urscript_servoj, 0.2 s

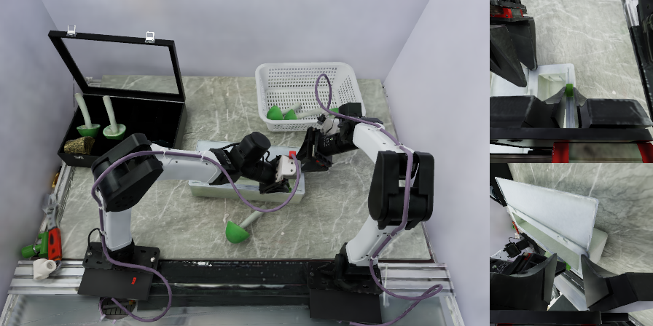R joints 4 100 64 -42 -41 11, 300 -170 102, 12 67 -74, 0 -74 -67, 41. L joints -55 108 63 11 29 22, 224 -134 98, 1 -87 -49, -100 1 -5, 12. Camera -191 -28 939, 50 2 -87, 8 -100 2
servoj([0.0641, 1.7378, 1.1195, -0.7348, -0.7130, 0.1915]) # right
rq_move(136) # right
servoj([-0.9533, 1.8850, 1.0976, 0.1833, 0.5107, 0.3915]) # left
rq_move(220) # left

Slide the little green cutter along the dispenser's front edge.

servoj([0.0664, 1.7546, 1.1113, -0.7218, -0.6704, 0.1825]) # right
rq_move(135) # right
servoj([-0.9743, 1.9482, 1.1777, 0.1901, 0.5047, 0.3810]) # left
rq_move(255) # left
